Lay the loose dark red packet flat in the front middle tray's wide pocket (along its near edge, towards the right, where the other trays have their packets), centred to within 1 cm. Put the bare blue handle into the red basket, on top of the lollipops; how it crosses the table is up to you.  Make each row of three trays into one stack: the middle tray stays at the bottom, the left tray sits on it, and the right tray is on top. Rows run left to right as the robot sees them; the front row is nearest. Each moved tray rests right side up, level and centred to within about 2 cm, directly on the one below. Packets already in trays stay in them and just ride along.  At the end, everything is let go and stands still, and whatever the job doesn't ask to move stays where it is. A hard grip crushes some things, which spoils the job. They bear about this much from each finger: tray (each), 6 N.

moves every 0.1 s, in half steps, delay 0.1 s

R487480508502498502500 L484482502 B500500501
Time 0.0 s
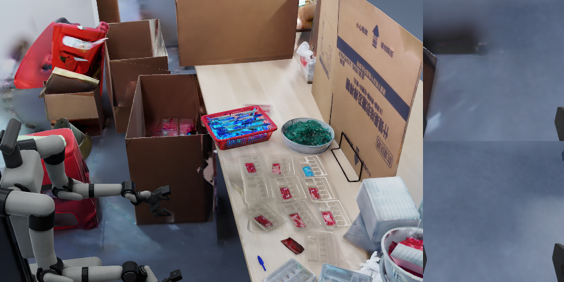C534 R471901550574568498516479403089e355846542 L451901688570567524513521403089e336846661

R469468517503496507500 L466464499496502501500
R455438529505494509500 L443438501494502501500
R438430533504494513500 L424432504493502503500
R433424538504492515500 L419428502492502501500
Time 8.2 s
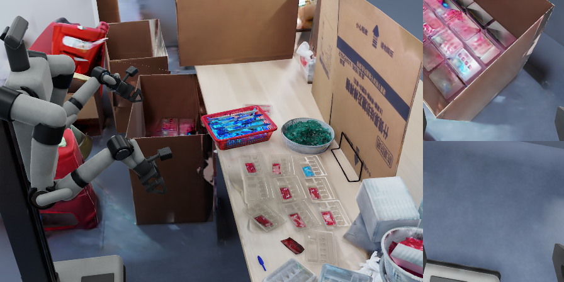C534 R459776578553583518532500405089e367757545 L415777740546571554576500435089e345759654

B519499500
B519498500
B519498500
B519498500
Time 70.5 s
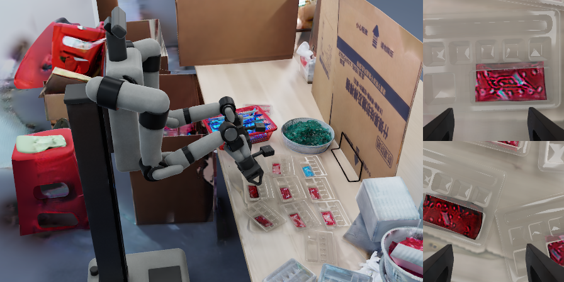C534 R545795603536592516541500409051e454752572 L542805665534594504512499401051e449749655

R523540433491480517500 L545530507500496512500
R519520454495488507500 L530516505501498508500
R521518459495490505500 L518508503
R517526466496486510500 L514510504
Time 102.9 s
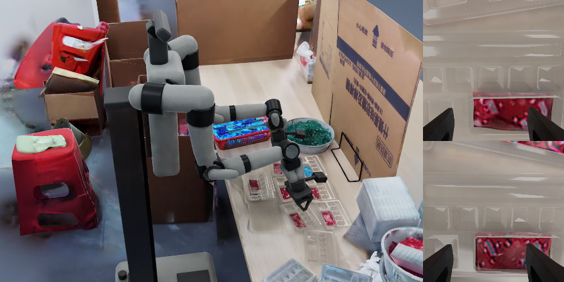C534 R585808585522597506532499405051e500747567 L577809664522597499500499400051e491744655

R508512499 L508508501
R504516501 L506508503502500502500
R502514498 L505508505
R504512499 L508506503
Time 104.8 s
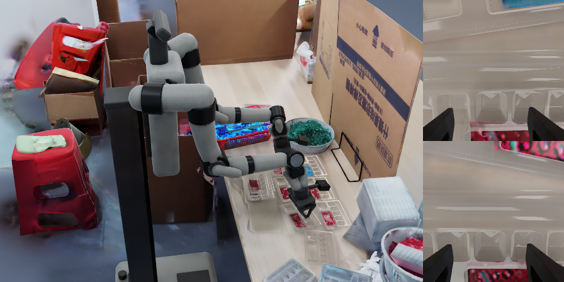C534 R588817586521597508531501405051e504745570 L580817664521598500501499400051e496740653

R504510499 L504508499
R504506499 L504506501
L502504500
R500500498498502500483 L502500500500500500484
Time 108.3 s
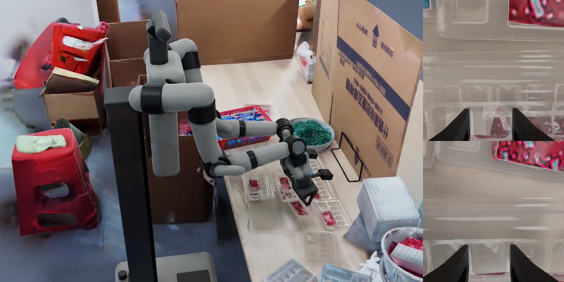C534 R589804586521597507531500405028e504744568 L583810629522597503513500401028e498737625

L495504479
L497504483
L495504491
L495504495e498496489
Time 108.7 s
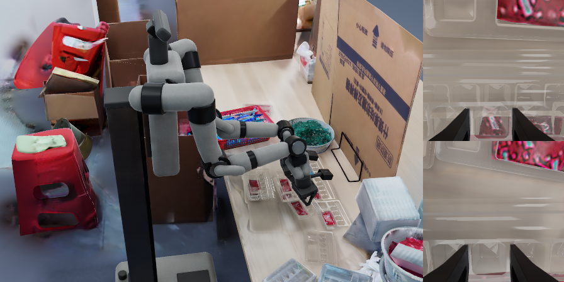C534 R589804586521597507531500405028e504744568 L583810626522598503514500401028e499736624

L496502497e498496489
L497504493
L499502496
hold
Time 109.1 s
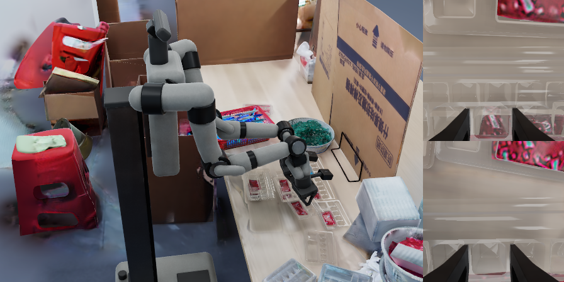C534 R589804586521597507531500405028e504744568 L582811626521598504514501401028e499736623

hold
hold
hold
hold
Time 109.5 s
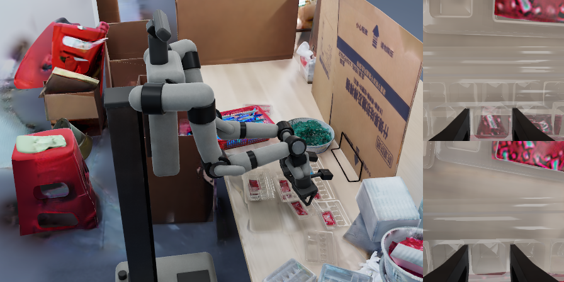C534 R589804586521597507531500405028e504744568 L582811626521598503514500401028e499736623

hold
hold
hold
L507508495
L513516492
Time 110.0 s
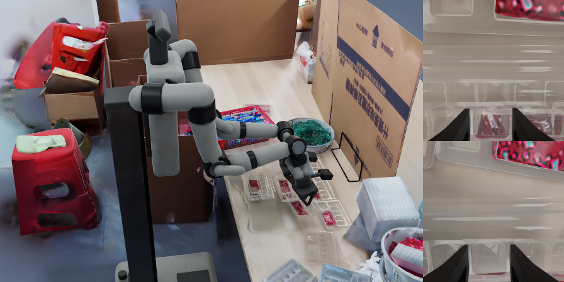C534 R589804586521597507531500405028e504744568 L582812626522598503515500401028e499736623

L507514493
L512496500
L506498501502500498512
L500500502502500500512
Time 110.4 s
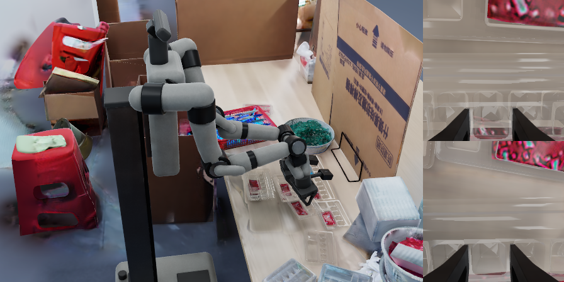C534 R589804586521597507531500405028e504744568 L583815625521598502514499401031e501734623

L502496502502500500509
L502496502
L502496502
L504494503
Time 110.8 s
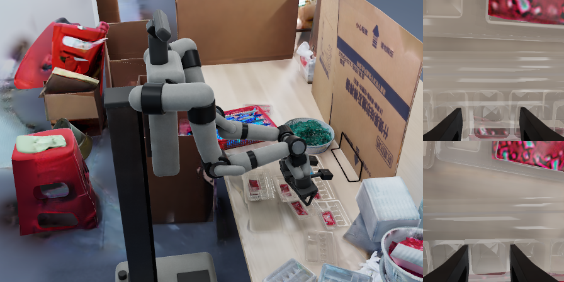C534 R589804586521597507531500405028e504744568 L583815625521598502514499401040e501734623

L504494501
L496476499
L490458498
R497502520500502500500 L486450522501500496513
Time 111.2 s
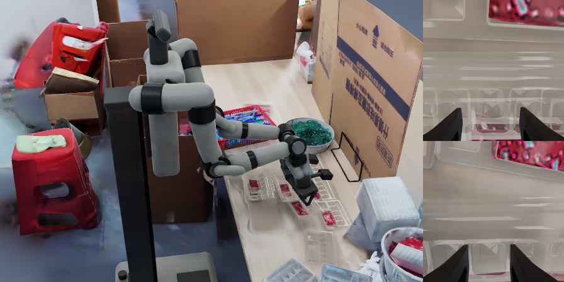C534 R589804586521597507531500405028e504744569 L584809625523597503514500401040e499736623

R494502540500506500500 L471462542499500496513
R496500536 L474486536500500498508
R492506541500506500500 L471504544500500498500
R491512545496510501500 L475500555499502494500
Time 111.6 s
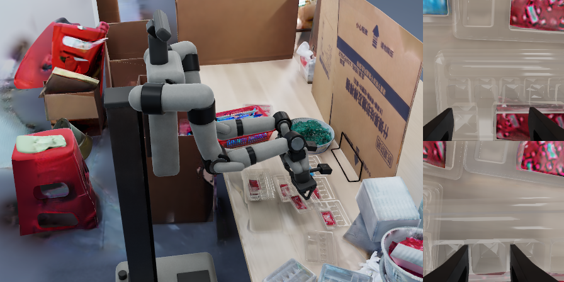C534 R589802593523597507528500404028e504744576 L581802631526596504514500401052e493741625

R486514563498510502500 L477492569502502490500
R491506573500510500500 L476494567502502490500
R493506572500510498500 L474496567499502492500
R491508569500510500500 L476496567499502492500
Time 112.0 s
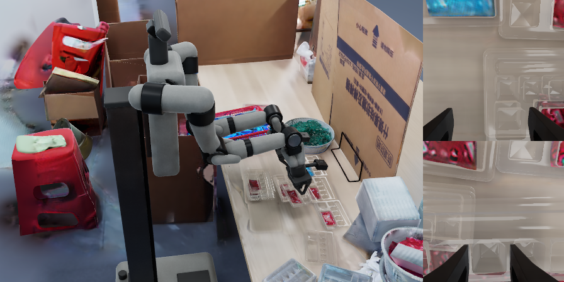C534 R587804606523597505521500402028e502742588 L578799645534594504513500401052e486747633

R488508563500510500500 L479494559499504492500
R492506553500510500500 L478496553501502494500
R493506545500508500500 L479498543501502496500
R493506533 L483500532
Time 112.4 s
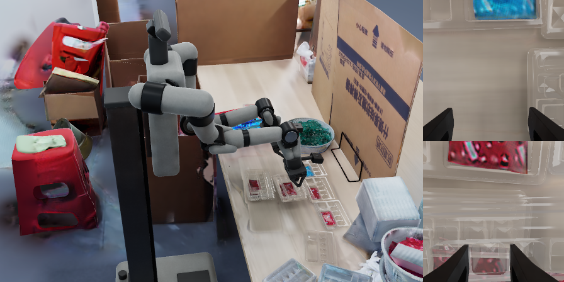C534 R585805617523597504516501401028e501738598 L576797657540592505511501401052e481751641

R494506525498504500500 L486500524498502498500
R495506517 L489498519
R496506514498504502500 L492498515498500498500
R498504512 L492500513
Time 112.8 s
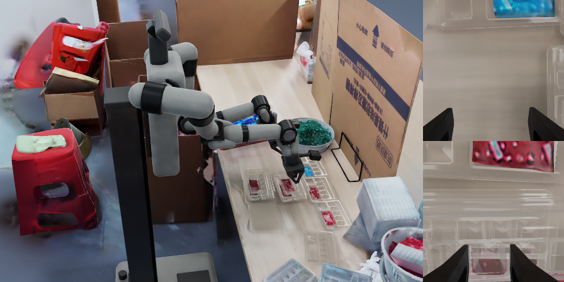C534 R584806622522597504514501401028e501736602 L574797661541591505511501401052e478752645

R498502512498504500500 L492502511498502498500
R500500512 L492502513
R498502512 L492500513498502498500
R495506505 L493500507
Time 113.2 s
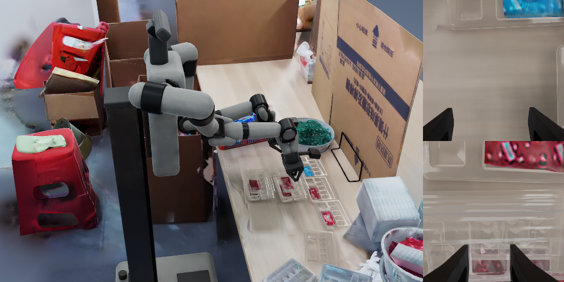C534 R584806625523597504513501401028e502734604 L574796664543590505511501401052e477752647

R496504499 L496502501
R499504496 L496504497
R499504496 L496502497
R501502496 L496502497
R499502496 L496502497
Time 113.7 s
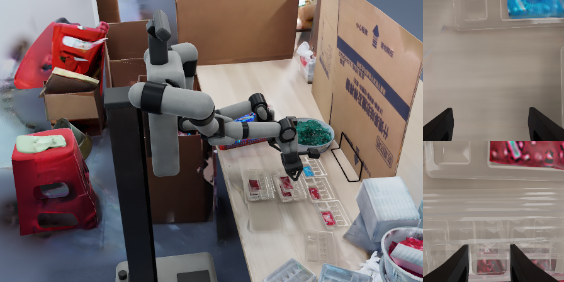C534 R584806625522597504512501401028e501734604 L573796665543590505510500401052e477752648

L496502497
hold
hold
hold
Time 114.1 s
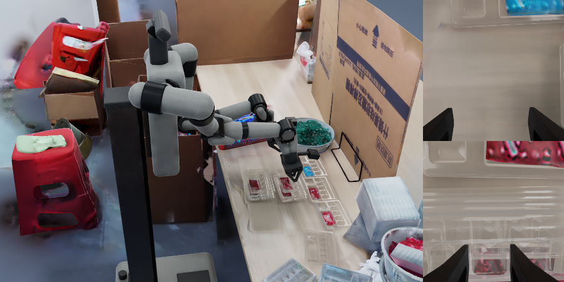C534 R583806625522597503512500401028e502734604 L573797664543590504510500401052e476752648

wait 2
R504508501
R508516501
R502518498
R508502499
R506498499500502498512
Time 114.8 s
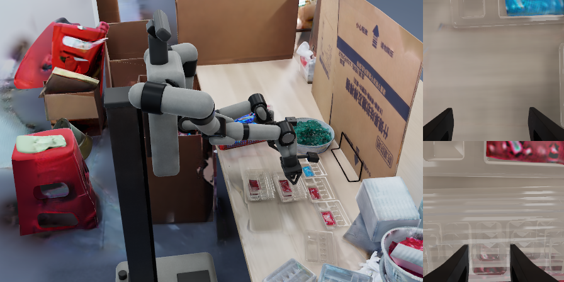C534 R584810625522597503512500401028e503733604 L573797664543590504510500401052e476752648

R500500498500502500512
R500498500500500500508
hold
hold
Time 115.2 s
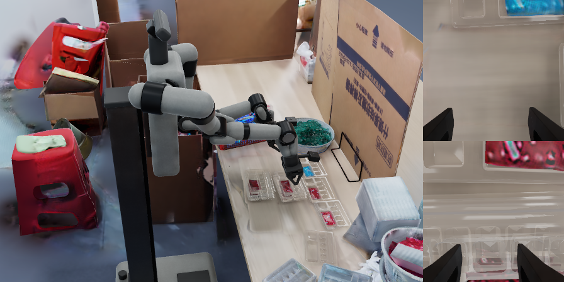C534 R584810625523597503511500401039e502733604 L573797664543590504510500401052e476752648

hold
R496482499
R492464501
R487448490501496496513
R481448477501494494513
R478464456504486488507
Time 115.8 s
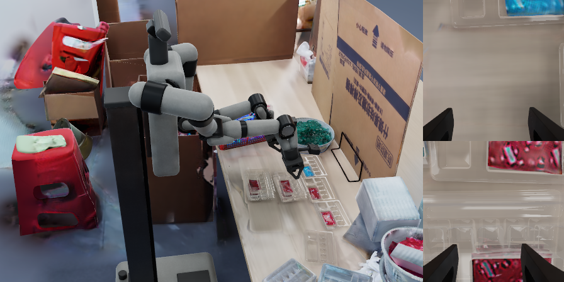C534 R584798624528596503514499401050e498738602 L573797664543590504510500401052e476752648

R476482446504482486500
R479496454502486490500
R483496465501488494500
R489486478503488492500
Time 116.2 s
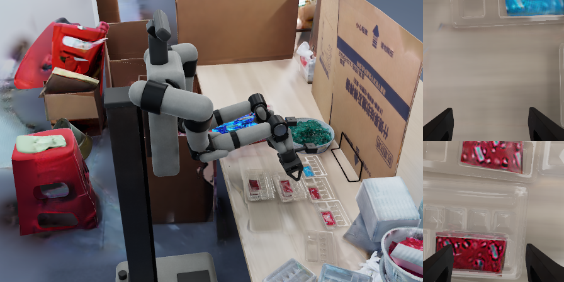C534 R581795614534594507523499403051e491747591 L573797664543590504510500401052e476752648

R491484478503488492500
R491492480503490494500
R492494489503492496500
R493492491503494496500
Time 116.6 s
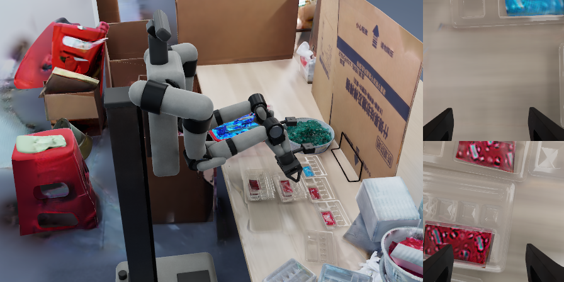C534 R581793609539591510528498404051e489750584 L573797664543590504510500401052e476752648

R493492495505494497500
R493492493503494496500
R493494493503492496500
R492498499504494499500
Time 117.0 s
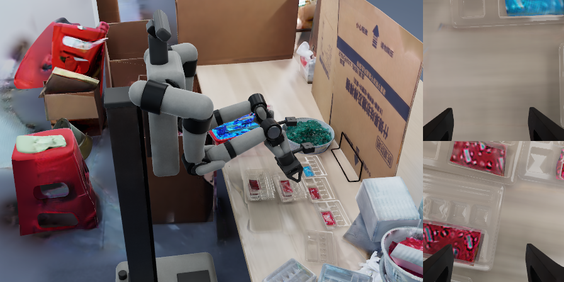C534 R580791607542590512531498405051e487751580 L573797664543590504510500401052e476752648

R494500501
R495500505
R495498505
R495498505
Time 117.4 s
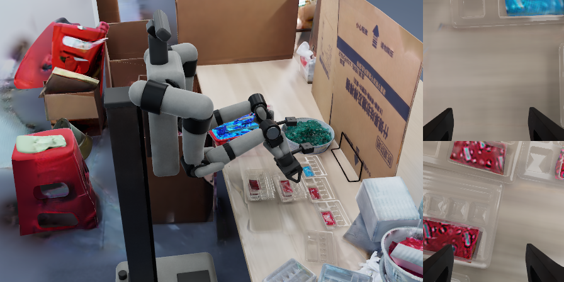C534 R580791607542590513532499405051e487752578 L573797664543590504510500401052e476752648

R497500504
R497500504
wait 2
B505499500
B510498500
B515498500
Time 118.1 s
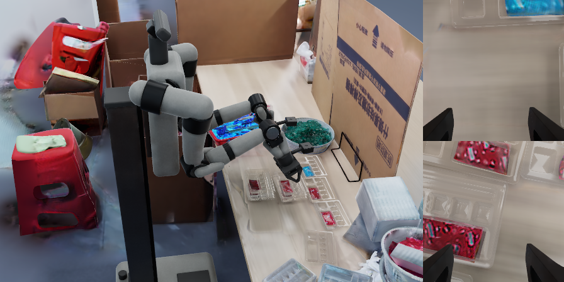C534 R580791607542590514533499405051e488752578 L573797664543590504510500401052e477752648

B518497500
B519497500
B519497501
B518497500
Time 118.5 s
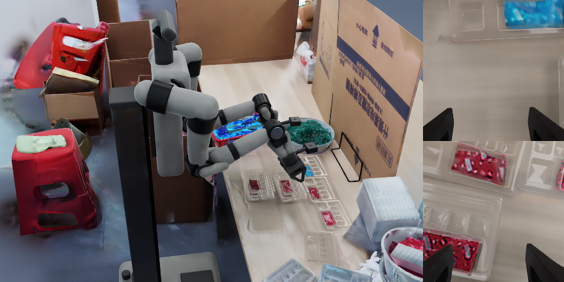C534 R585791608542590514533500405051e492752578 L578797665543590504510500401052e481752648

B518497500
B518497500
B518497500
B519497500
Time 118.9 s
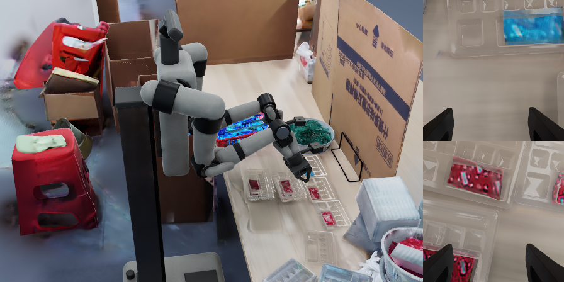C534 R590791608542590514533500405051e497752578 L583797665543590504510500401052e486752648

B519497500
B519497500
B519496500
B518496500
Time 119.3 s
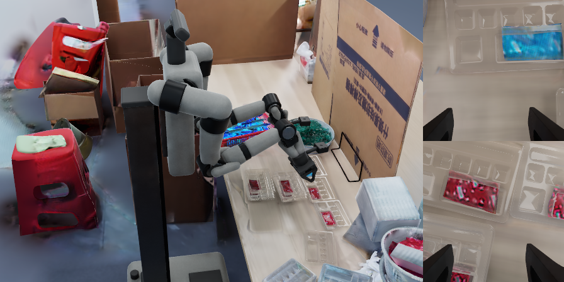C534 R595791608542590514533500405051e502752578 L588797665543590504510500401052e491752648

B518496500
B518497500
B518497500
B519497500
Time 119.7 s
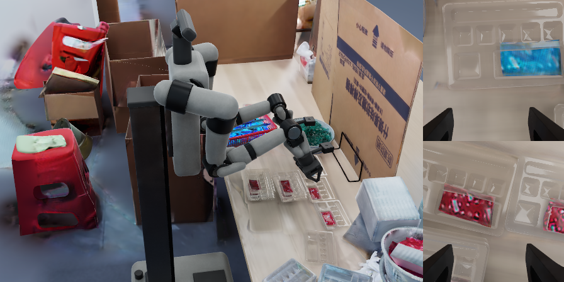C534 R600791608542590514533500405051e507752578 L593797665543590504510500401052e496752648

B519497500
B519497500
B519497500
B514497500
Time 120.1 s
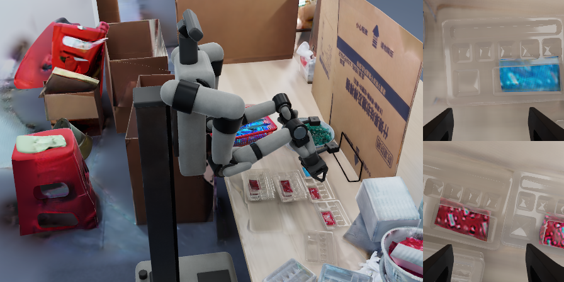C534 R605791608542590514533500405051e511752579 L598797665543590504510500401052e501752648

B509498500
hold
hold
hold
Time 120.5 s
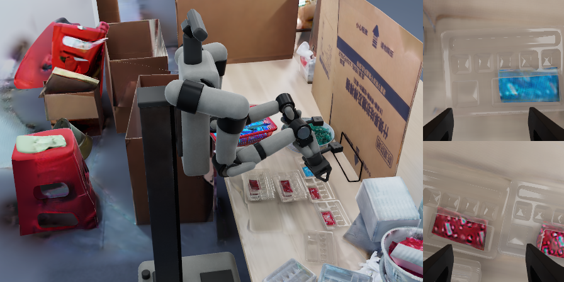C534 R607791608542590514533500405051e514752579 L600797665543590504510500401052e504752648

hold
R508512487497504506500 L511512496499498508500
R514526474496510512500 L522526489498496516500
R521544455495516517500 L532540487496494524500
R527544454495518519500 L545536485498494524500
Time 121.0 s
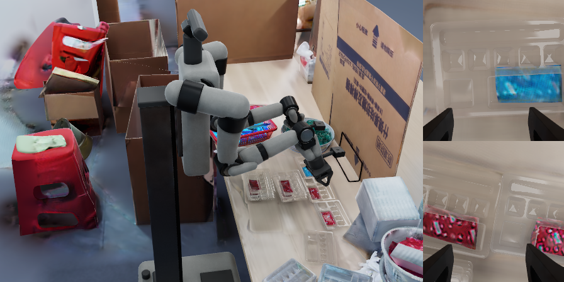C534 R608796603536593510528499404051e517750580 L602804663533594503512499401052e510749647

R526536462496514516500 L540530488499496520500
R525530471496512512500 L530520490501498508500
R522530475498510510500 L518516499
R520530477499508508500 L508520503502500502500
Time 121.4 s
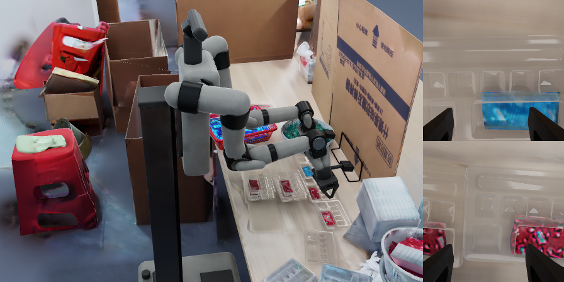C534 R612805597526596506519500402051e524747582 L608810662525597503514499401052e522743645

R517522480497506506500 L504520503
R514514488497506506500 L508510503
R513512492 L508500499
R513510494 L504496501
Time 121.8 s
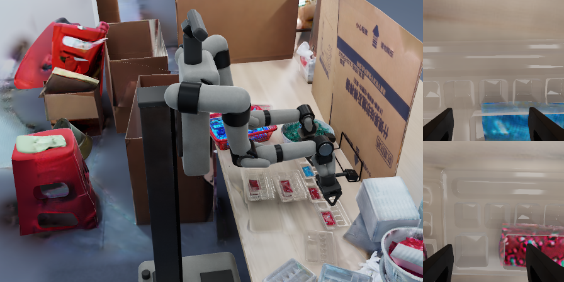C534 R614809595522597505516501401051e528744583 L609813661524597502514498401052e523742645

R507512493 L499498504
R505514491 L499498504
R507514491 L499498504
R507514491 L499498504
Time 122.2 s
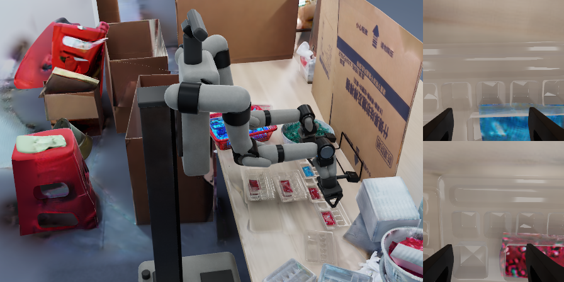C534 R615812595522597505516502401051e530743584 L609813662524597502514499401052e524742645

R507506493
R505502493
R505498493
R503498492
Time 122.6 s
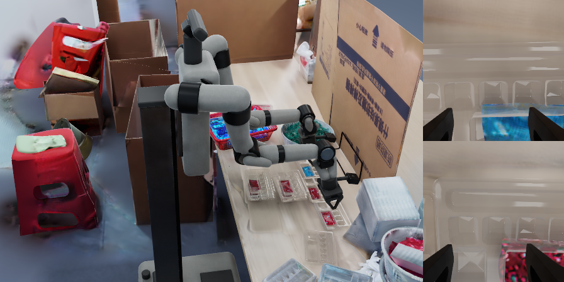C534 R615813595522597505516501401051e530743584 L609813662524597503514499401052e524742645

R503500492
R503500492
R501500496
hold
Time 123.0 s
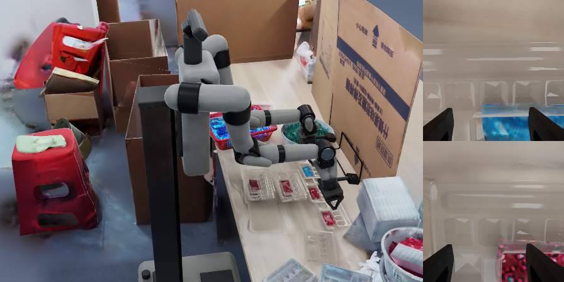C534 R616813594523597504515500401051e531743584 L609813662524597503514499401052e524741645

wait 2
R506508499 L506508499500498502500
R512518500500502500500 L510518498
R510522500 L513518496
R508516503 L513514496
